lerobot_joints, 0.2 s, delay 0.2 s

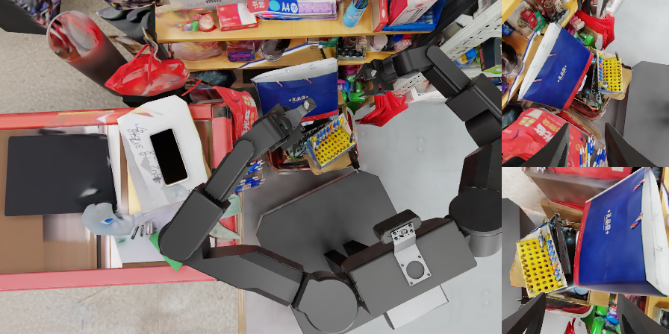R joints -47 47 47 -75 -64 63 53, 460 -220 466, 10 64 -76, 99 -17 -1, 59. L joints 88 -41 -76 103 95 -17 -68, 421 62 676, 11 -56 -82, -98 -18 -1, 29. Camera 289 255 1654, 7 -4 -100, -43 -90 0
{"right_j1.pos": -47.4, "right_j2.pos": 46.8, "right_j3.pos": 47.0, "right_j4.pos": -75.1, "right_j5.pos": -63.6, "right_j6.pos": 62.6, "right_j7.pos": 52.6, "right_grip.pos": 59, "left_j1.pos": 87.7, "left_j2.pos": -41.0, "left_j3.pos": -76.2, "left_j4.pos": 103.2, "left_j5.pos": 94.5, "left_j6.pos": -17.3, "left_j7.pos": -67.8, "left_grip.pos": 29}

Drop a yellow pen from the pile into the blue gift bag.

{"done": true}
